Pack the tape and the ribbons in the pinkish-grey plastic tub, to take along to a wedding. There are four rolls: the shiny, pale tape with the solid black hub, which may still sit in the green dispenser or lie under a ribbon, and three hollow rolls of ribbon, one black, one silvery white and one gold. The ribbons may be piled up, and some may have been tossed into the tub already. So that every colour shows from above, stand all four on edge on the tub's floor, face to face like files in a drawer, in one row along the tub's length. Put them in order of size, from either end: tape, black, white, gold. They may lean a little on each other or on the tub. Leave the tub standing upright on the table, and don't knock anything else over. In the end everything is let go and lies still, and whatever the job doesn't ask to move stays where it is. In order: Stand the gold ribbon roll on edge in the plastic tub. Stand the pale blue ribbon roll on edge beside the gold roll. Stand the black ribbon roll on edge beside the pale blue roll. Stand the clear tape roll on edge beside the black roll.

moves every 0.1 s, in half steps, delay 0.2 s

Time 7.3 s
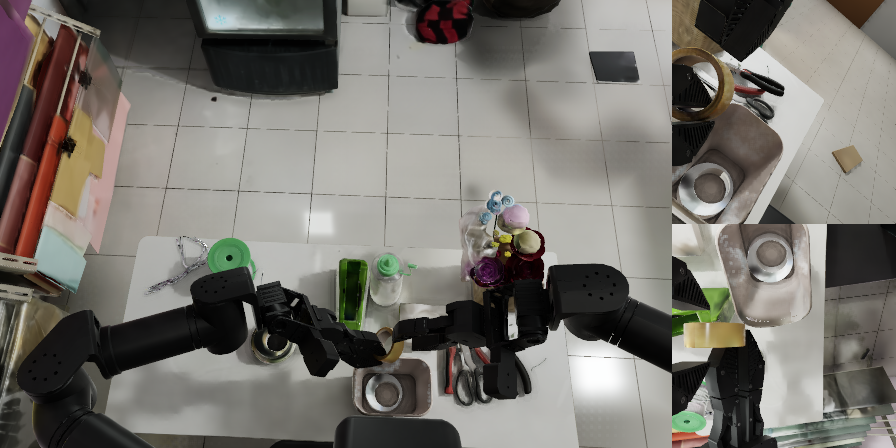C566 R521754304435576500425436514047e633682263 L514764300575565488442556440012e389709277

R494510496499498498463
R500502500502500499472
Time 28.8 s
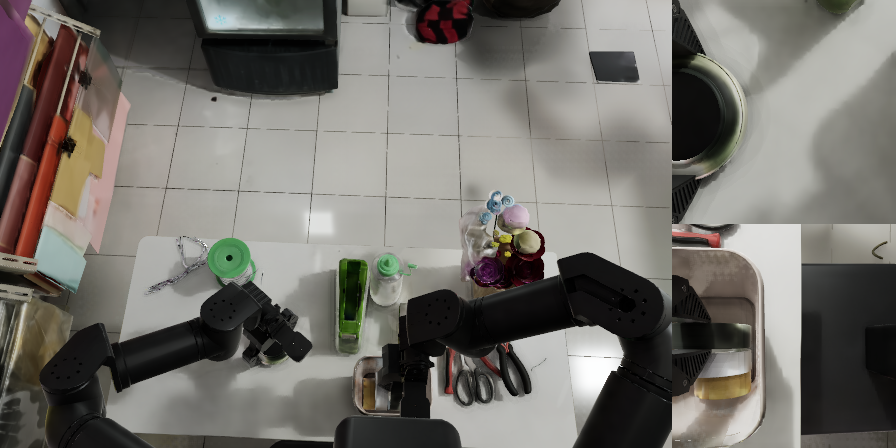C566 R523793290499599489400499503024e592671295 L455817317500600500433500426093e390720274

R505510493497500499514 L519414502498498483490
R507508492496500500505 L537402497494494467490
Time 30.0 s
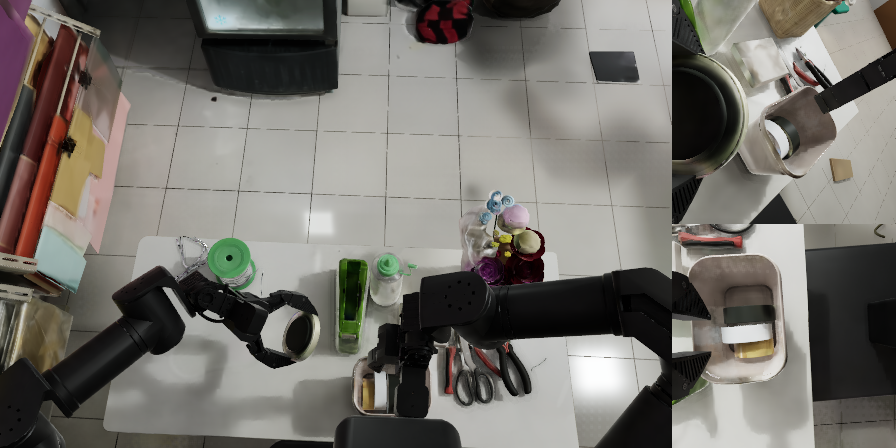C566 R511763296484599502402484514029e600659285 L481769310577563488461532414093e379710258

R407462525534512545514
R420468518530504541505
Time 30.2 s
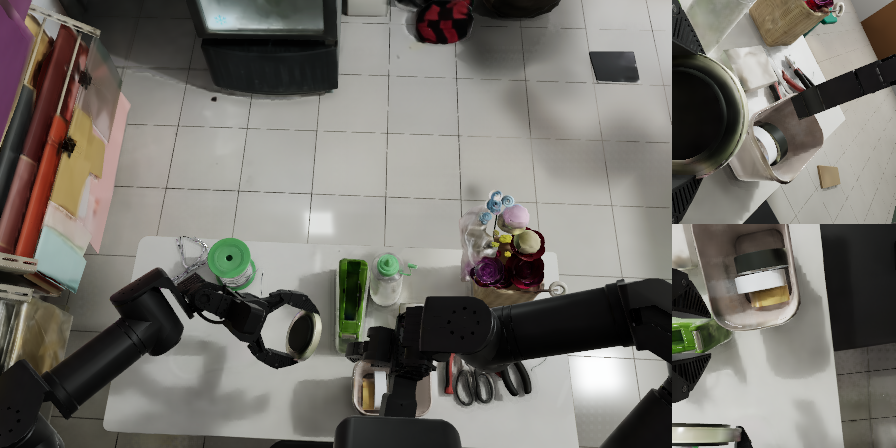C566 R500758301467593518409463518041e600658285 L481769310578562489462532413093e379710258

R441478512523502531500
R456486507516500523500
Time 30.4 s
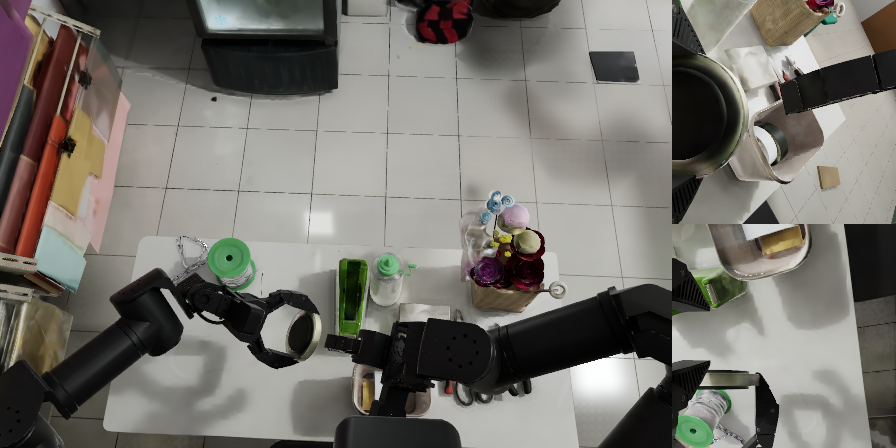C566 R491754304453583529416448515046e599659286 L481769310578562489462532413093e379710258

R477494498508498512500
R494504496
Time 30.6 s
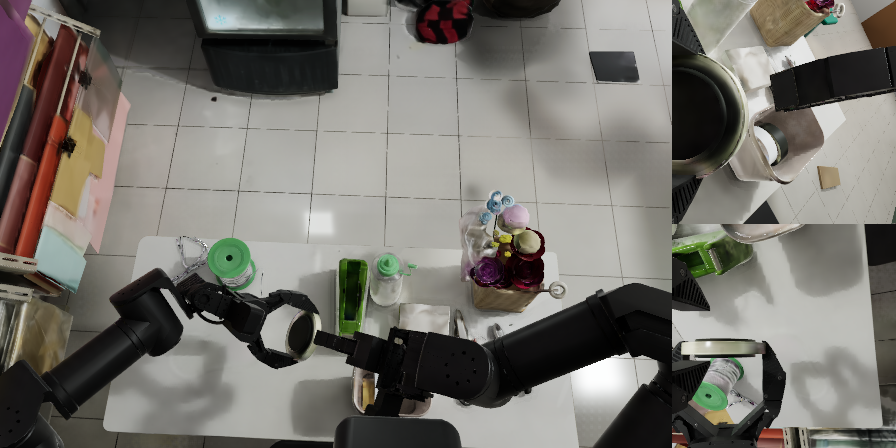C566 R486752305446577535421439511046e598661287 L481769310578562489462532413093e379710258

R499504498
hold
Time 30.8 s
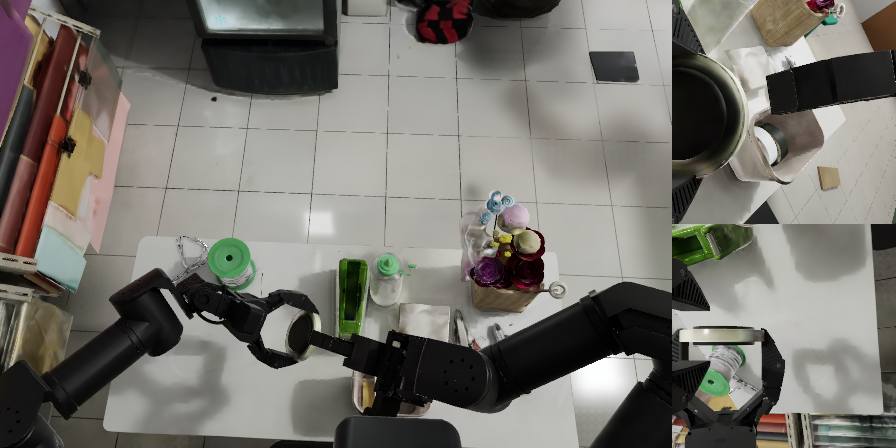C566 R485752305445576535422438511046e598661288 L481769310578561489462532413093e379710258

hold
hold
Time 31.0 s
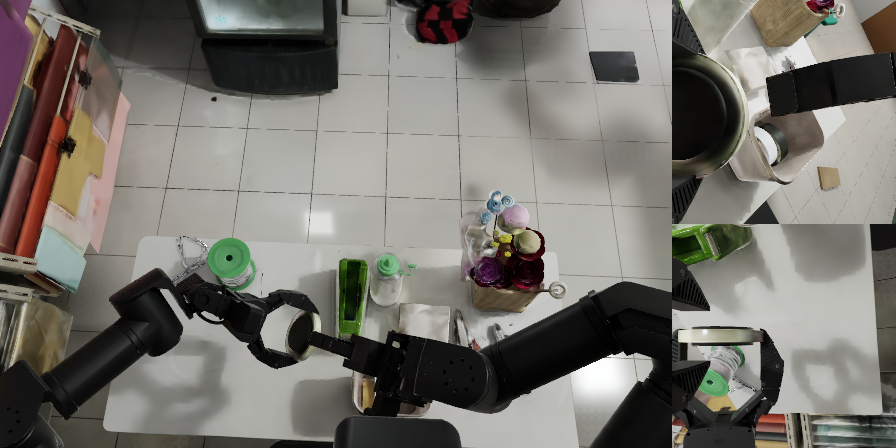C566 R485752305445576535422438511046e597661289 L481769310578561489462532413093e379710258

R487518505
R476532510502500504500
R474540511
R479540511
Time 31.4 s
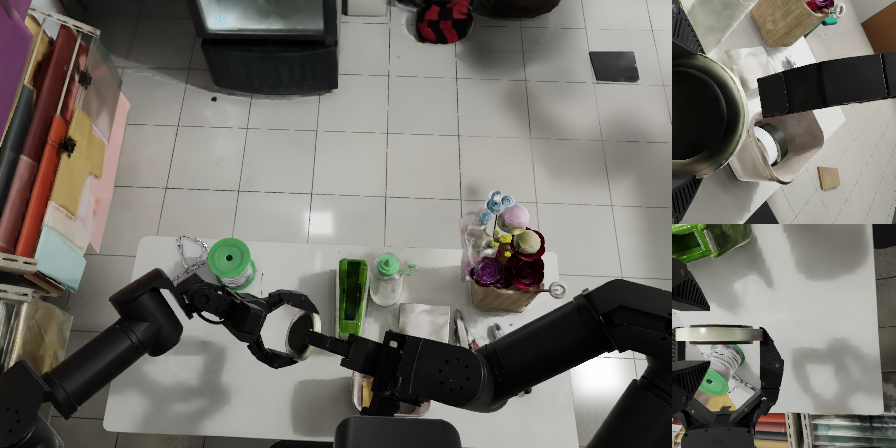C566 R482754306444574536423437510046e594663291 L481769310578561489462533413093e379710258

R486524507499500498464
R496510502499500498464
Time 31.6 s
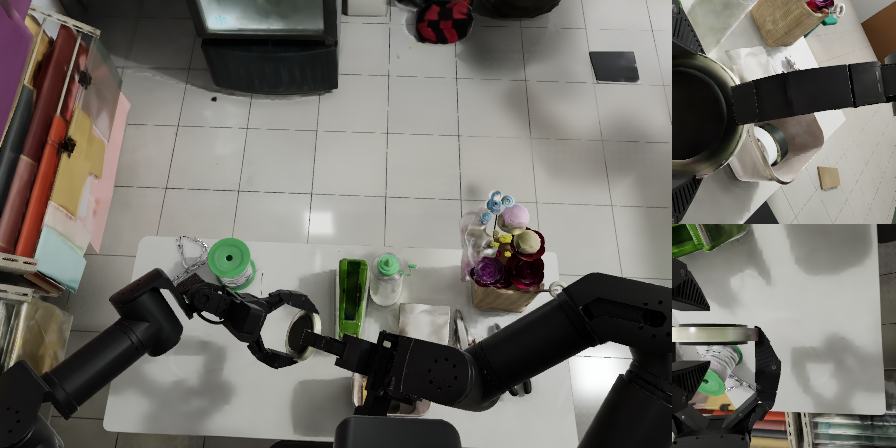C566 R480758307444574536423437510046e591665293 L481769310578561489462533413093e379710258

R500502500500500500472
R501500502500500500488
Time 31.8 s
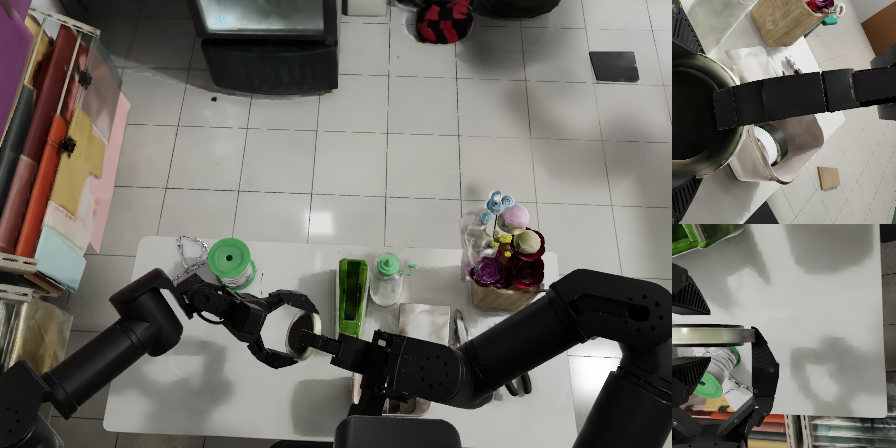C566 R480759308444575535423437510022e589666294 L481769310578561489462533413093e379710257

R501500502500500500488 L500498500500500500516
R501500502500500500488 L500498500500500500516
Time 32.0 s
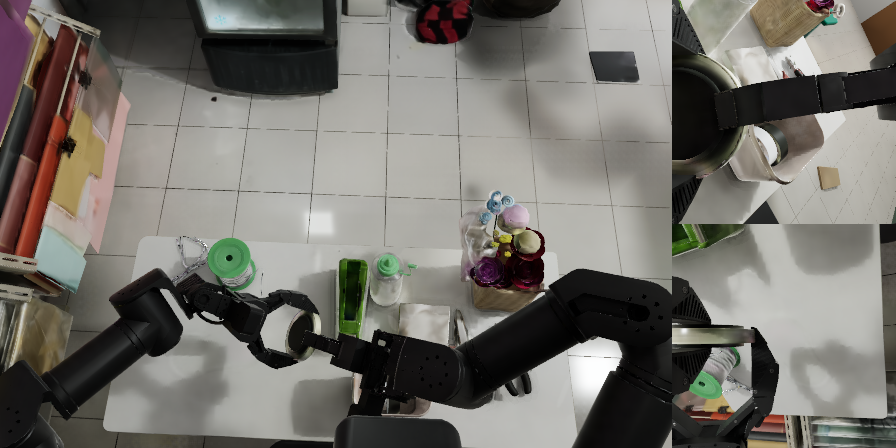C566 R480759308444575535423437510022e589666294 L481769310578561489462532413093e379710257

L481484503500500500513
L461470507498500501507
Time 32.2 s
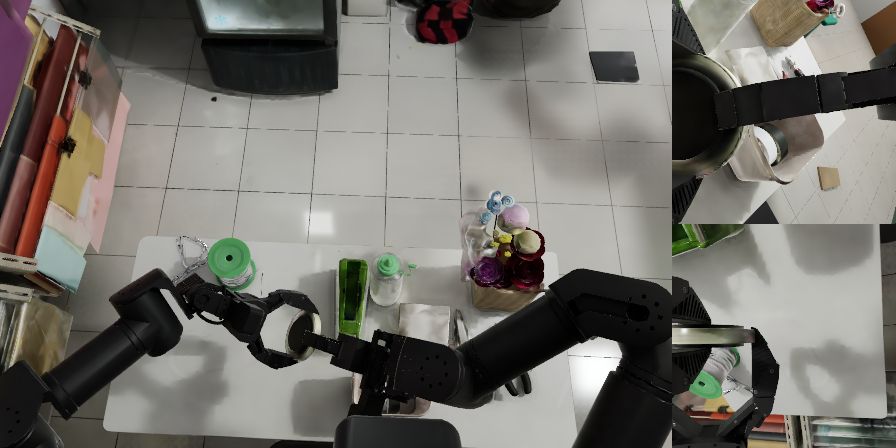C566 R480760308444575535423437510022e589666294 L481769310578561489462532413101e379710257

R521496492499492494490 L453464513
R542492485498484487490 L458466515
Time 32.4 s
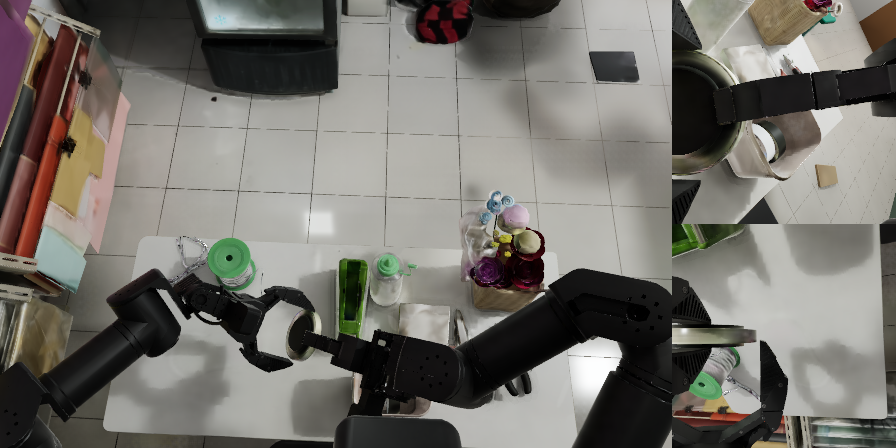C566 R480760308444575535423437510022e590665293 L478766309578561487462531413108e378709256

R571484484499474480490 L476480510
R588482480499468476490 L490492507
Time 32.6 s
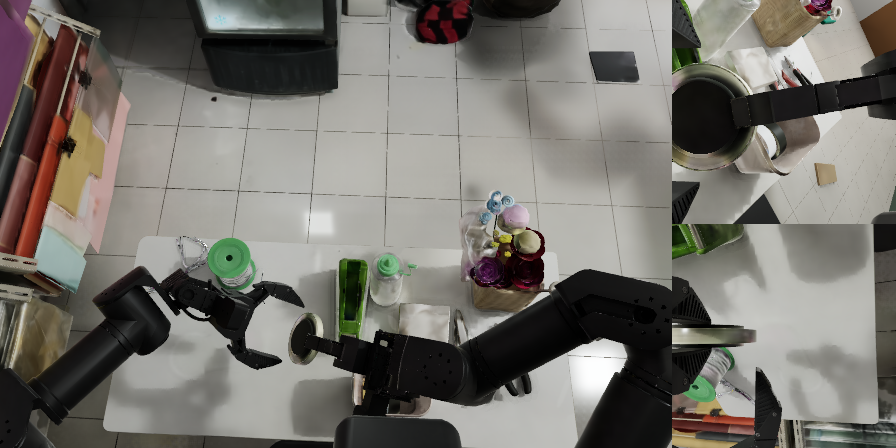C566 R483760305445578530419441506022e594662290 L474763310578561487462531413108e378708254

R605480480494474471490 L497498504
R611482475487478466490
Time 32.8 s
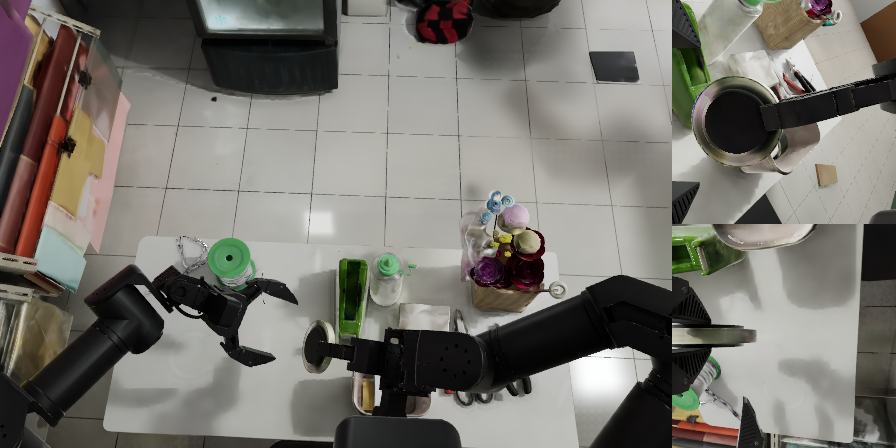C566 R492758301449583522414449495022e600658284 L473762311578561488462531413108e377708253

R610486473479490459490
R608490474472502454490
